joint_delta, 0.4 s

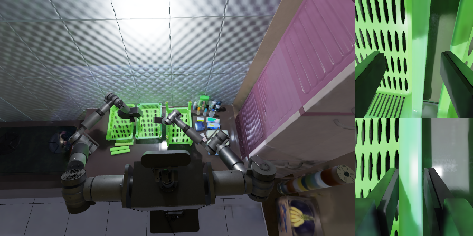R joints 148 -107 -139 -45 21 67 52, 566 70 50, 47 22 -85, -1 -97 -25, 16. L joints -133 -71 143 -74 134 -79 -40, 568 254 95, 14 -18 -97, 0 98 -18, 39. Camera -132 -33 1419, 46 -2 -89, -4 -100 0

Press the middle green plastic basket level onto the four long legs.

R496508502489503505498484 L500500500500500500500499
